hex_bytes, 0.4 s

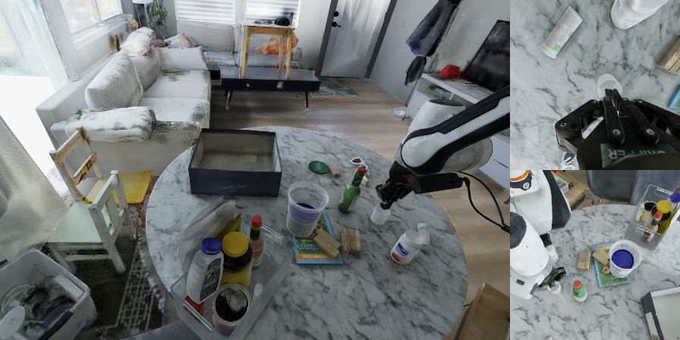R 459 534 552, 0 100 0, -97 0 -26, 10. Camera 607, 5 61 79, 100 -8 0

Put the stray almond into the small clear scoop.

7CC8078A47F47D07FEFF9
